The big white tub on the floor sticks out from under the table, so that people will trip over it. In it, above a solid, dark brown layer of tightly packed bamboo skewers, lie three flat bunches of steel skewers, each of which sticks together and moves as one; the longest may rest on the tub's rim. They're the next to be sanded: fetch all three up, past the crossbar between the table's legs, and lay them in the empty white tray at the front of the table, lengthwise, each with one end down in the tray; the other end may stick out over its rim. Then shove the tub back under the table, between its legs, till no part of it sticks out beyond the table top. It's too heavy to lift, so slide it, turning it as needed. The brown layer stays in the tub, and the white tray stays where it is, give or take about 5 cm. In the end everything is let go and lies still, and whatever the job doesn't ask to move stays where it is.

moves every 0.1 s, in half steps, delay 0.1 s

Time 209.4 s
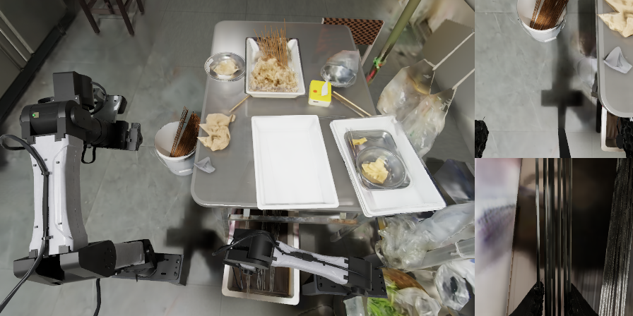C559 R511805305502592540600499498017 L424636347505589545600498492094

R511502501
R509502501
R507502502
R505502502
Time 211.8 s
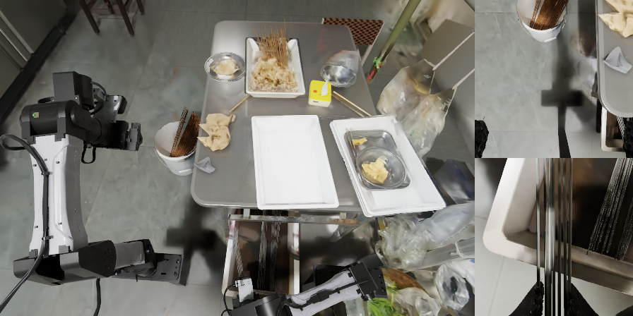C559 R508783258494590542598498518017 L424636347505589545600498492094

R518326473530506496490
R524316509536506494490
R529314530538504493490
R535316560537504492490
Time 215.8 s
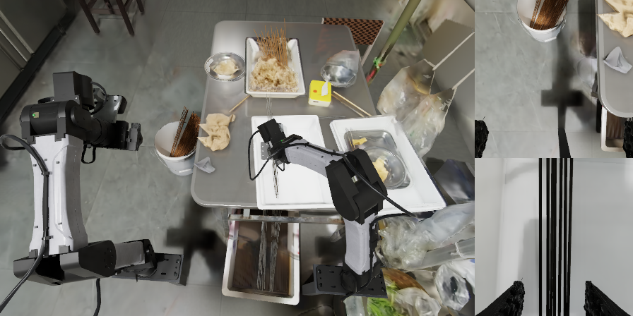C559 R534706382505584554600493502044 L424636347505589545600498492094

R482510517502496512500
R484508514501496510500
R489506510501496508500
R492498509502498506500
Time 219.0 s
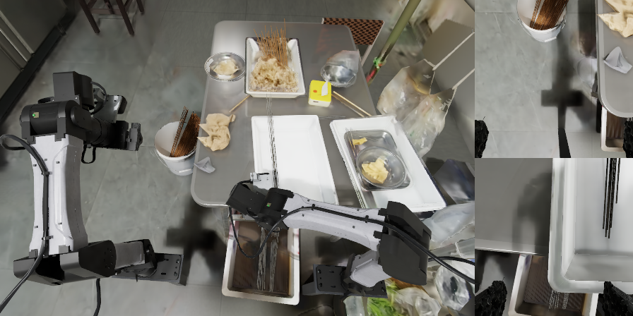C559 R517692319501587549600496505068 L424636347505589545600498492094

R529614406506522498500
R524636428508520499500
R521650449507518502500
R516652461508516506500
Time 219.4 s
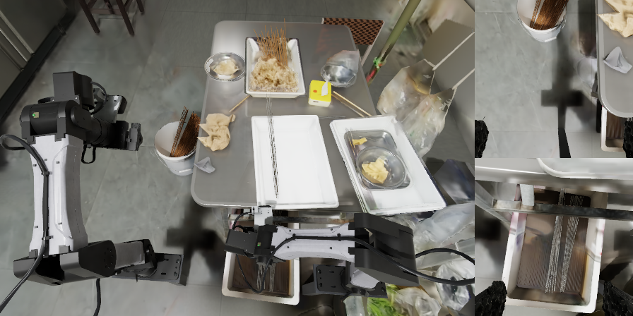C559 R520708303507588547600492501068 L424636347505589545600498492094

R512652473508514510500
R507654477506512511500
R507656483504510511500
R507656485501508515500
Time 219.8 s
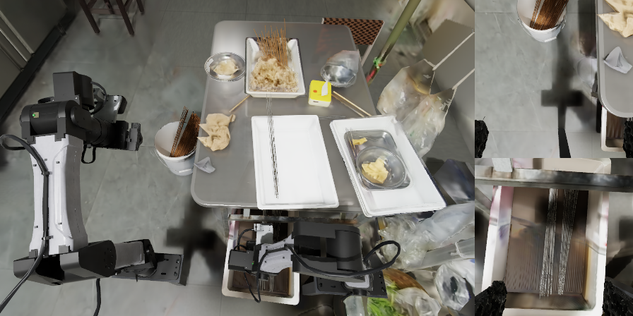C559 R524738297512587547599489495068 L424636347505589545600498492094

R511658488499506515500
R513658487496506514500
R509658490494506515500
R499656496495506516500
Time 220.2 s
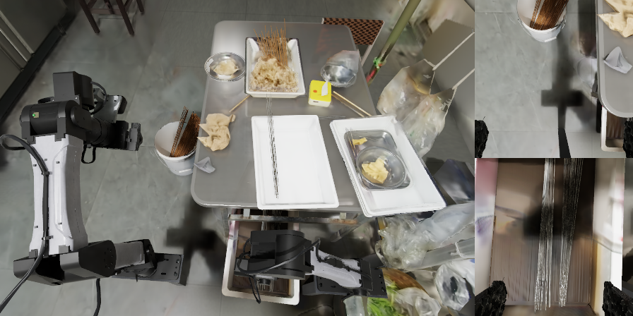C559 R529765296513588545599489493068 L424636347505589545600498492094

R497654503495506516500
R508654510494506515500
R516644516495504510500
R519632519496502506500
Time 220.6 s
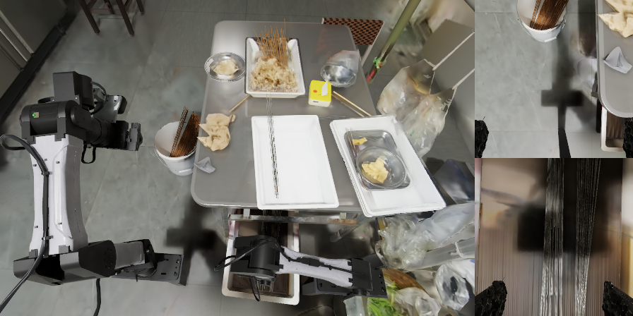C559 R529793297508590543599496490068 L424636347505589545600498492094

R517606519
R515588520
R517566518
R523554513498496494500
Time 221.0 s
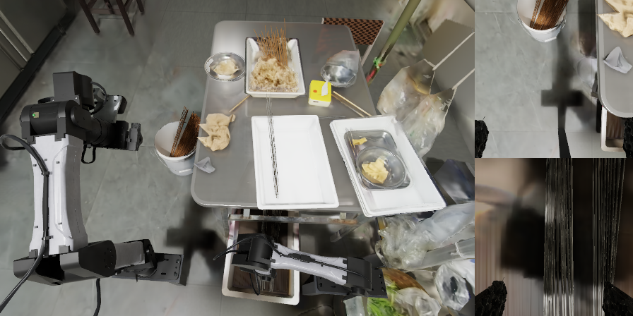C559 R529811301504591542599501488068 L424636347505589545600498492094

R528542507497496492500
R529534505497496491500
R529522499497496491500
R528512495497498491500
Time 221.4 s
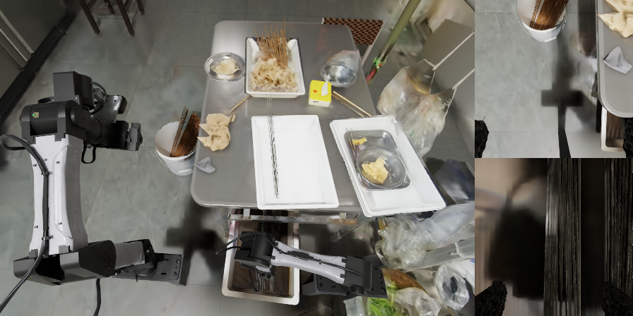C559 R529818304503591542599502489068 L424636347505589545600498492094

R528506490497498491500
R528504490497498491500
R530504490497500491500
R530504490497500491500
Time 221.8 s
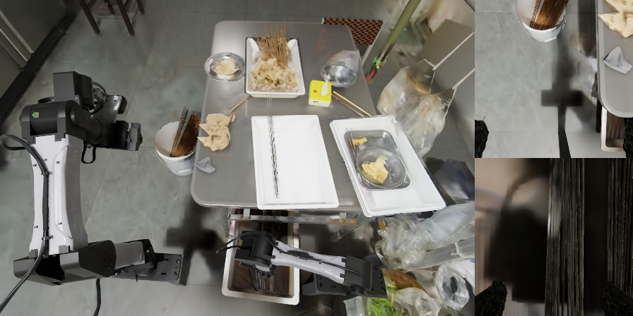C559 R529819305502591542599502490068 L424636347505589545600498492094

R528504490497500492500
R523504492497500492500
R519502494498500494500
R515500495
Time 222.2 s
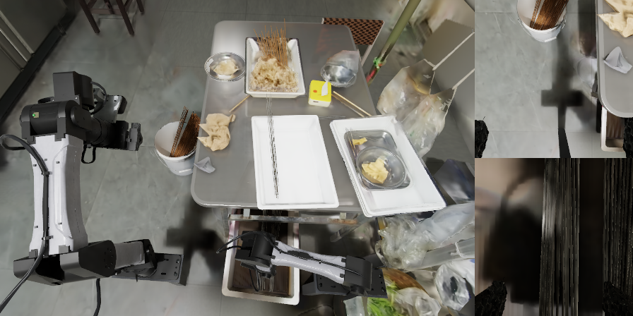C559 R530819304503591542599501490068 L424636347505589545600498492094

R511500496
R511500496
R506500498
R504500499
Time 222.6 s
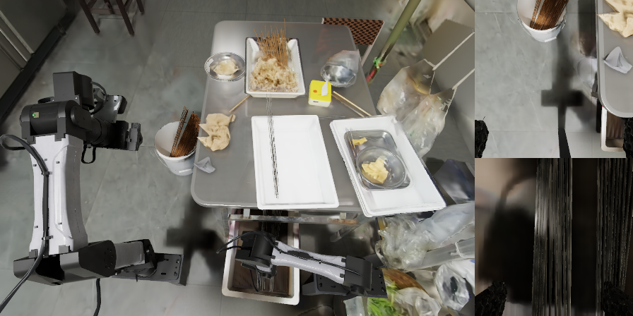C559 R531819304504591541599500490068 L424636347505589545600498492094

hold
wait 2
R500516506500502500492
R499530511500502500492
R501538515
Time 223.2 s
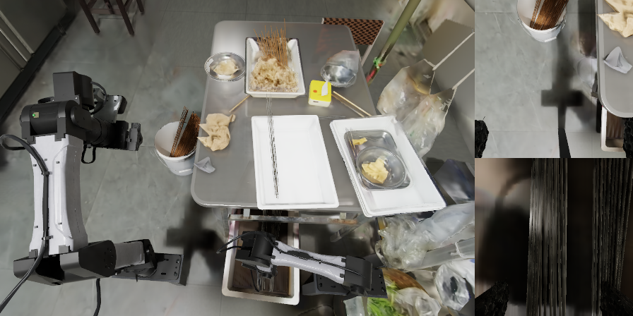C559 R533820304506591541599498490063 L424636347505589545600498492094

R494536519
R487526519
R485522518
R487514511501500502460
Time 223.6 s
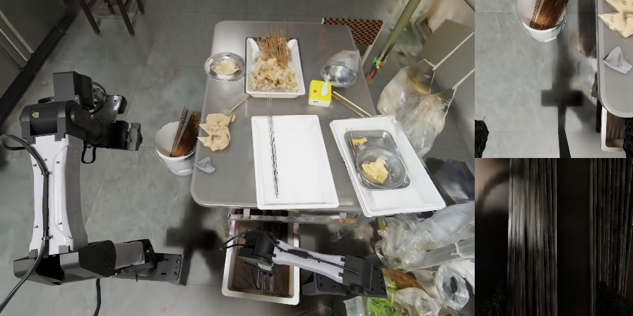C559 R534826305507591540599498488061 L424636347505589545600498492094

R488508508501500502460
R499502504501500497460
R507502502501500497472
R505502502501500497472
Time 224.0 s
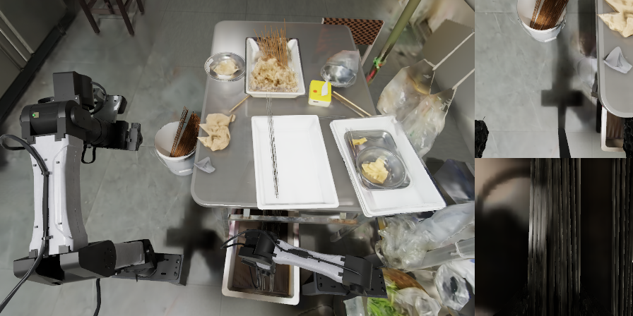C559 R531827307504591540599501489030 L424636347505589545600498492094

R507502502501500497472
R505488502
R504472501
R504452499
R495432498
R463412504502498506490
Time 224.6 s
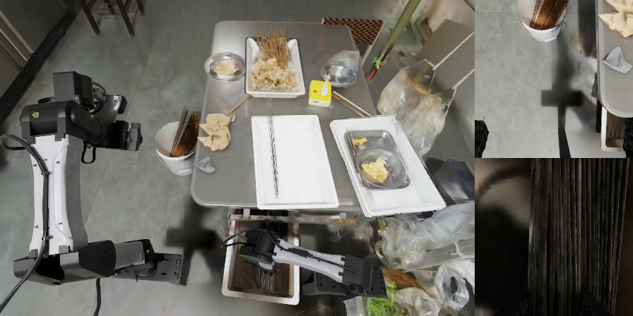C559 R536826306508591540599496487030 L424636347505589545600498492094

R435400507505498513490
R424400511506498517490
R422406512508498518490
R432436511508498516490
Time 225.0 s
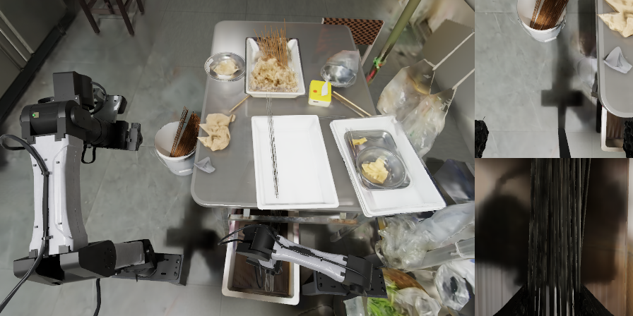C559 R539813304512592538599491488030 L424636347505589545600498492094

R442460509506500517490
R447474512505500515490
R451476510505500515490
R449476511507500515490
